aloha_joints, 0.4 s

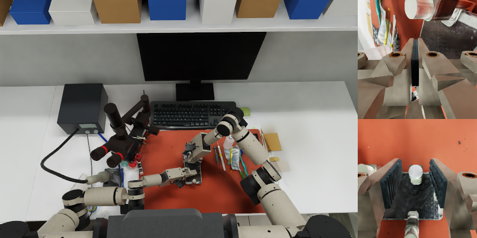R joints 155 -103 49 56 -128 95 -43, 384 -77 74, -1 42 -91, 100 3 0, 29. L joints 46 102 -6 -87 -21 53 61, 313 -110 55, 28 -74 -61, -22 57 -79, 0. Camera 7 -23 1190, 45 -2 -89, -3 -100 1
[0.795, 1.780, -0.099, -1.518, -0.370, 0.921, 1.061, 0.00, 2.704, -1.790, 0.860, 0.980, -2.226, 1.659, -0.746, 0.39]

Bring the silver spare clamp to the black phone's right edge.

[0.801, 1.746, -0.123, -1.577, -0.369, 0.902, 1.069, 0.01, 2.745, -1.805, 0.908, 0.992, -2.234, 1.723, -0.728, 0.51]
